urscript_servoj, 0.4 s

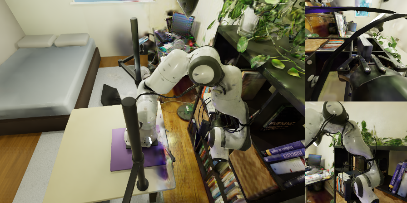R joints -8 30 -21 -137 87 78 -79, 457 54 417, 34 94 1, -3 0 100, 26. Camera -35 -528 1156, 8 69 -72, 99 -12 0
servoj([-0.1382, 0.5224, -0.3649, -2.3955, 1.5166, 1.3681, -1.3812])
rq_move(179)

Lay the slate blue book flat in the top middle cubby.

servoj([-0.1476, 0.6753, -0.3130, -2.1522, 1.5721, 1.3548, -1.2732])
rq_move(254)
